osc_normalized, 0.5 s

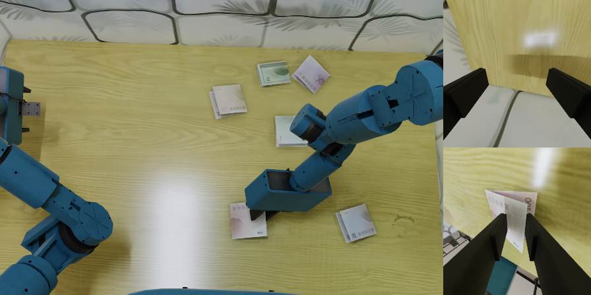R 283 -67 27, -24 41 -88, 7 -90 -44, 21. L 467 428 99, 30 2 -95, -95 1 -30, 72. Camera 66 5 1229, 28 1 -96, 4 -100 0

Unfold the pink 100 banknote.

[0.004, -0.004, 0.045, 0.018, 0.007, 0.010, 1.00, 0.000, 0.000, 0.000, 0.000, 0.000, 0.000, -1.00]
